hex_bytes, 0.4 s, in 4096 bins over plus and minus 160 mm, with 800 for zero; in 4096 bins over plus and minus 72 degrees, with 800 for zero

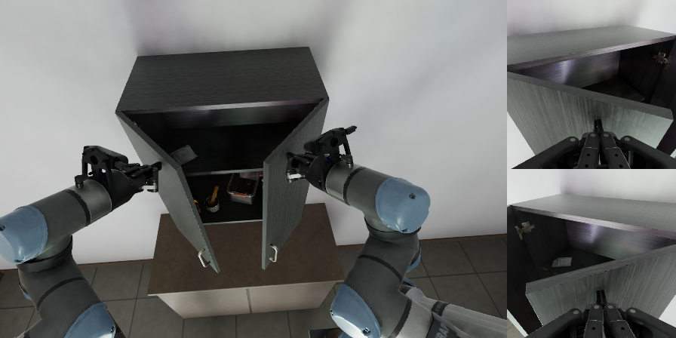R 79 503 444, -46 47 75, 85 0 52, 1. L -250 505 423, 36 46 81, 91 0 -41, 0. Camera 1156, -2 78 63, 100 3 0

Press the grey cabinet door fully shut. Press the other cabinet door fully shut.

98D82DB0C77B7FE83EFED98A7CAB118857FA7BDFFD
